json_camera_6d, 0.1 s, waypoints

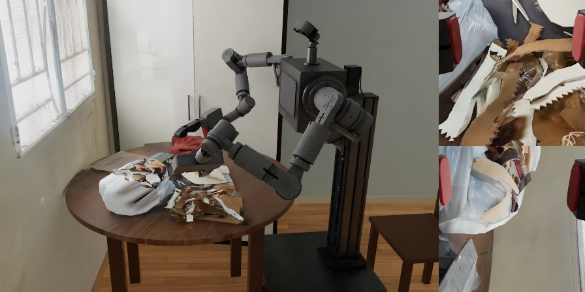R -169 7 2046, -63 42 -65, -21 -90 -38, 106. L -136 116 1854, -24 25 94, 97 -4 25, 106. Camera 880, 0 -94 -34
{"right": {"position": [-0.169, 0.007, 2.046], "rotation": [0.748, 0.101, -0.656, -0.210, -0.902, -0.378], "gripper": 0.106}, "left": {"position": [-0.136, 0.116, 1.854], "rotation": [-0.100, -0.968, 0.231, 0.967, -0.039, 0.253], "gripper": 0.106}}

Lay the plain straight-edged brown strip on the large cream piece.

{"right": {"position": [-0.166, 0.013, 2.037], "rotation": [0.722, 0.012, -0.692, -0.275, -0.912, -0.304], "gripper": 0.106}, "left": {"position": [-0.136, 0.116, 1.854], "rotation": [-0.101, -0.966, 0.236, 0.967, -0.040, 0.251], "gripper": 0.106}}
